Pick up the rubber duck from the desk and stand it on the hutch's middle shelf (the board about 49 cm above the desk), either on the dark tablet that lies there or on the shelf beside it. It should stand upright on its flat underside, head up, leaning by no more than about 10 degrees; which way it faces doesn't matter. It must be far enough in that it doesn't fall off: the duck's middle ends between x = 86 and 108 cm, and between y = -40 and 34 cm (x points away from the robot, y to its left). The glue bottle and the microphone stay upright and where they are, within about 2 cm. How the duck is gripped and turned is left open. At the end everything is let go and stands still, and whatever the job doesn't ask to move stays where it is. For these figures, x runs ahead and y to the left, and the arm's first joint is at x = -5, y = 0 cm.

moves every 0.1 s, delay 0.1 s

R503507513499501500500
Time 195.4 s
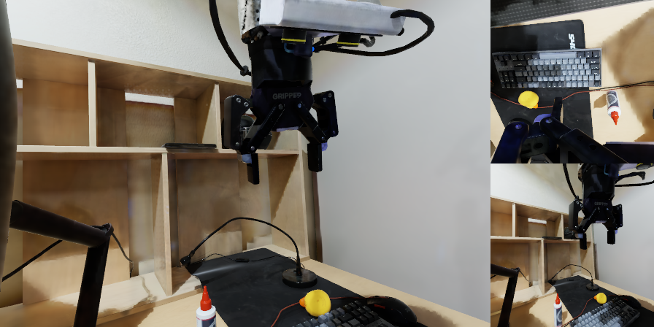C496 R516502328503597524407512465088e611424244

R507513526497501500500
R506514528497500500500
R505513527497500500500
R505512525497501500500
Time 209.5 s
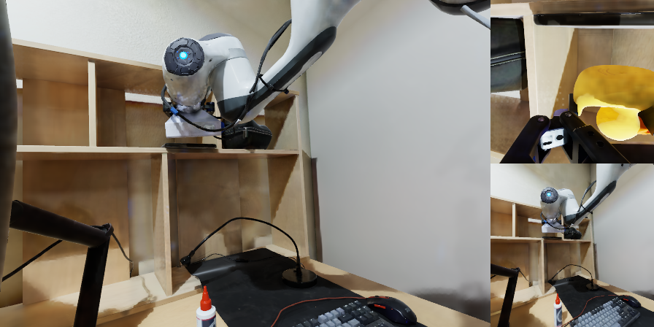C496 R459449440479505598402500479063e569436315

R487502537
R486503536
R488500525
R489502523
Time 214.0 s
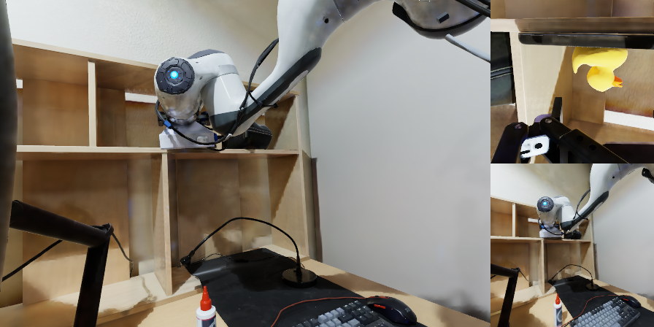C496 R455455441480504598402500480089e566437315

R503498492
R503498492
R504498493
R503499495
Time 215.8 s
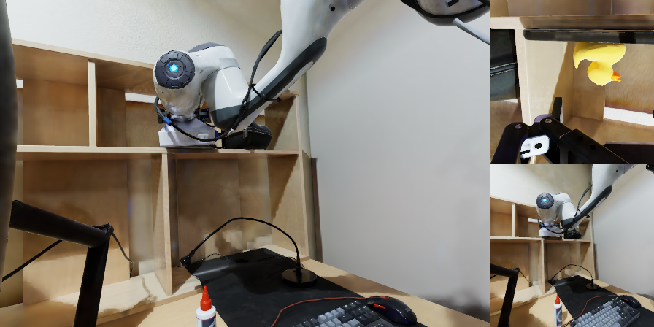C496 R456454437480504598402500480089e568435313

done
